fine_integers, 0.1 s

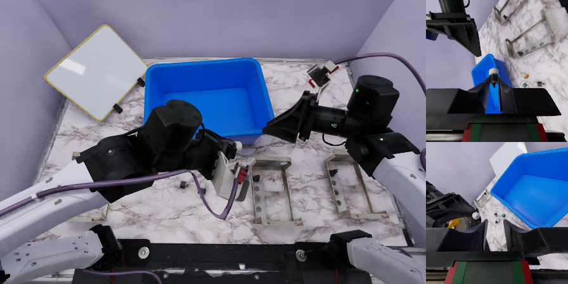R 272 -108 247, 35 92 -19, 71 -39 -58, 42. L 205 -4 254, 26 -82 -51, -68 22 -70, 21. Camera -24 32 715, 47 0 -89, 1 -100 1
27211,-10766,24674,-17875,-5217,-9266,4191,20472,-404,25426,11643,-23227,14615,2071

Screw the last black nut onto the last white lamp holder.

28503,-11787,23447,-19123,-9558,-11940,4196,20296,638,22319,17990,-20407,12210,0
